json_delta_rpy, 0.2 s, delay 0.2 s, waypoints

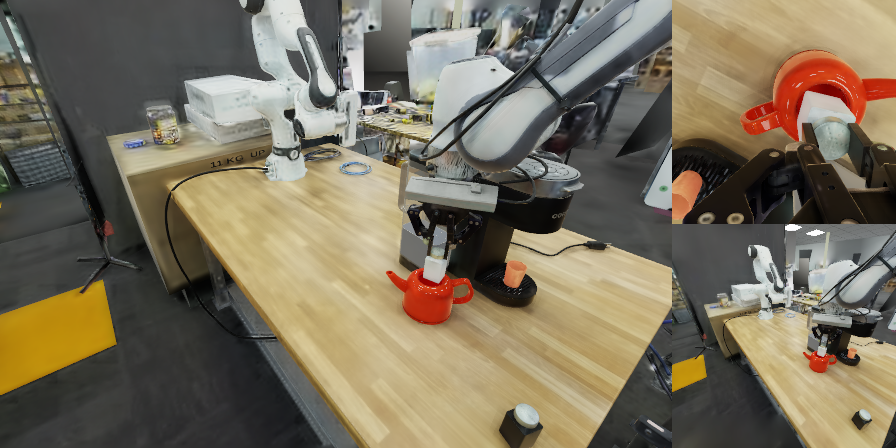R 563 228 159, -1 0 -100, 76 65 0, 28. Camera 165 645 536, 78 -37 -50, -44 -90 -2

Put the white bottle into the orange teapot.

{"arm": {"position": {"x": 3.6, "y": 2.7, "z": -8.0}, "rotation": {"roll": 0.1, "pitch": -0.5, "yaw": -0.3}, "grip": 0.00}}
